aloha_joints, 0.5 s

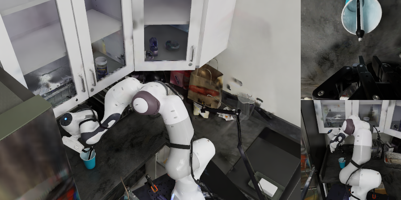R joints 5 35 32 -107 -57 125 133, 572 280 227, 27 -33 -90, 88 46 9, 22. Camera -559 563 1519, 63 -40 -66, -53 -85 0
[0.089, 0.608, 0.551, -1.873, -0.989, 2.181, 2.319, 0.26]

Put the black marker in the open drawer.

[0.173, 0.787, 0.517, -1.703, -0.973, 2.079, 2.341, 0.39]
